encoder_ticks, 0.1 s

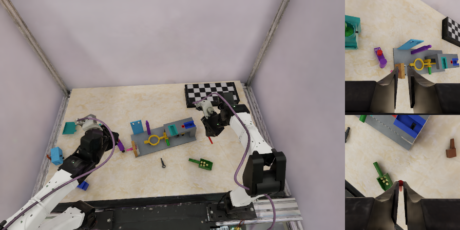R joints 3 88 73 -54 -24 -36, 320 -238 157, 29 44 -85, 71 -70 -12, 11. L joints -28 55 42 -15 -20 -40, 305 187 212, 88 -9 -46, 14 -88 44, 20. Camera -131 -43 983, 56 -3 -83, -6 -100 0
2081,3048,2875,1435,1769,1635,11,1726,2676,2525,1880,1816,1590,20

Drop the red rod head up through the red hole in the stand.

2110,3035,2887,1548,1695,1678,0,1857,2584,2467,1940,2007,1691,19
